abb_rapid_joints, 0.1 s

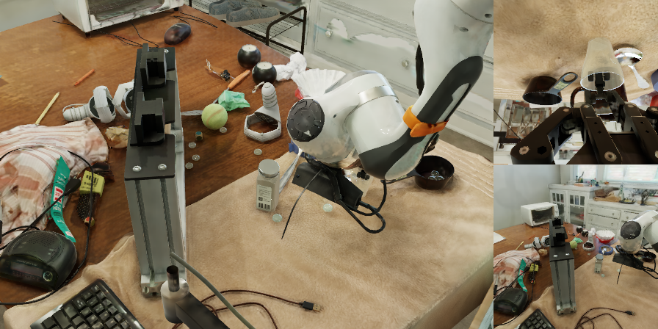R joints 21 7 -19 -146 -60 128 142, 415 -130 86, -3 -71 -71, 100 -4 -1, 24. Camera 33 787 879, 46 -62 -64, -80 -60 0
MoveAbsJ [20.8,6.9,-18.8,-145.9,-60.1,127.7,142.3], vmax, fine, tool0;
g_MoveTo 23.6;

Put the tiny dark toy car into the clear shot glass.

MoveAbsJ [20.6,7.1,-19.2,-146.0,-60.6,129.4,142.7], vmax, fine, tool0;
g_MoveTo 0.0;
